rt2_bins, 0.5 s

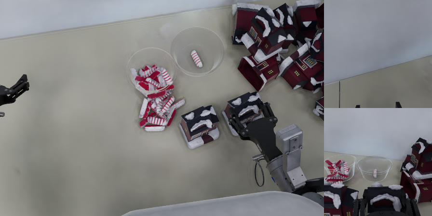R 336 -204 104, 96 22 -17, 23 -97 1, 60. L 467 318 186, 80 -23 -56, -28 -96 -1, 70. Camera 112 36 855, 32 -6 -94, -17 -98 0

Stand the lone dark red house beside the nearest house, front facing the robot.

0 129 128 123 127 127 128 0 128 128 128 128 128 128 0
